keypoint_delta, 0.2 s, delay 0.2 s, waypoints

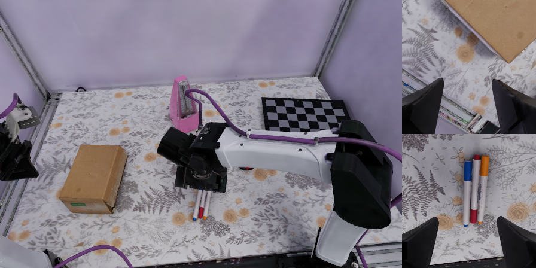R -5 623 341, 0 91 42, 99 5 -11, 74. L -431 538 356, 44 81 38, 67 -2 -74, 59. Camera 717, 0 77 64, 100 1 0

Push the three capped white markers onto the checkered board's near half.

R502504503512505505520496494 L498495497500504501492500506
